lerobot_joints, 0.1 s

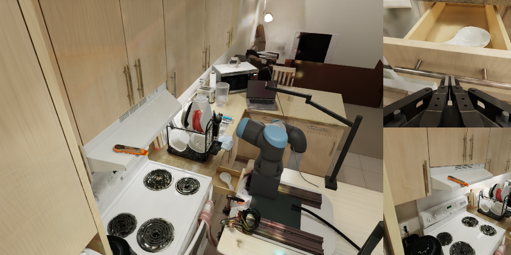R joints -294 24 64 -140 -47 -139, 126 -454 -112, 80 14 -58, 17 -98 0, 1. Camera 6 1056 1392, 32 -77 -55, -93 -38 0
{"j1.pos": -294.0, "j2.pos": 24.3, "j3.pos": 64.3, "j4.pos": -140.2, "j5.pos": -47.4, "j6.pos": -139.4, "grip.pos": 1}

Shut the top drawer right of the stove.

{"j1.pos": -291.0, "j2.pos": 24.7, "j3.pos": 64.6, "j4.pos": -143.0, "j5.pos": -45.7, "j6.pos": -136.2, "grip.pos": 1}
